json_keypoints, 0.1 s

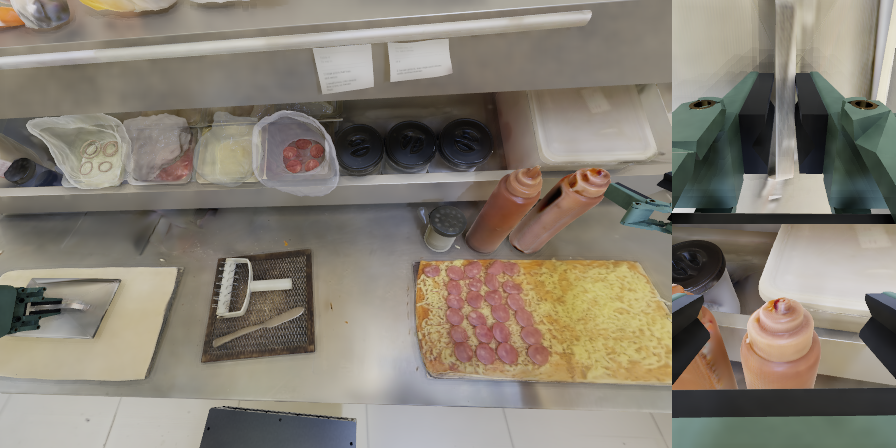R 584 -683 276, 91 24 -35, 25 -97 0, 73. L 397 425 57, 30 21 -93, 94 11 33, 10. Camera 290 -275 624, 52 10 -85, 7 -99 -8
{"right": {"points": [475.0, -711.5, 317.2, 572.2, -638.1, 275.9, 595.7, -727.7, 275.7]}, "left": {"points": [361.2, 399.5, 168.7, 411.6, 426.9, 62.2, 383.2, 423.6, 52.2]}}

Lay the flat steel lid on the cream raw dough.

{"right": {"points": [475.0, -711.5, 317.1, 571.8, -637.1, 275.6, 595.8, -728.5, 275.4]}, "left": {"points": [361.3, 399.4, 158.0, 407.0, 426.2, 49.9, 388.2, 424.0, 43.2]}}
